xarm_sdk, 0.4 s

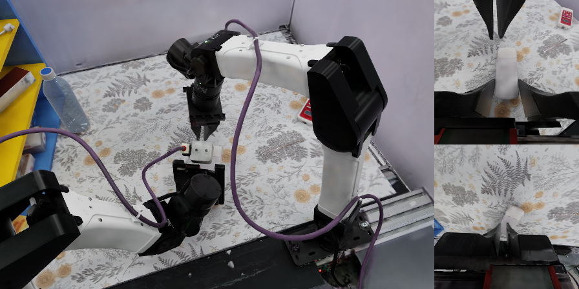R 305 -97 103, 21 10 -97, -14 -98 -13, 13. L 219 -80 46, 81 -44 -38, -45 -89 7, 54. Camera -137 3 702, 55 -17 -82, -31 -95 0
right.set_servo_cartesian([305.3, -96.6, 103.4, -172.1, -11.0, -9.4])
right.set_gripper_position(128)
left.set_servo_cartesian([218.7, -79.7, 45.7, 169.1, -67.2, -16.5])
left.set_gripper_position(552)

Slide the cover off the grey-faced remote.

right.set_servo_cartesian([298.9, -107.8, 71.0, -180.2, -9.9, -4.9])
right.set_gripper_position(121)
left.set_servo_cartesian([225.3, -71.2, 19.0, 180.5, -68.1, -25.2])
left.set_gripper_position(401)
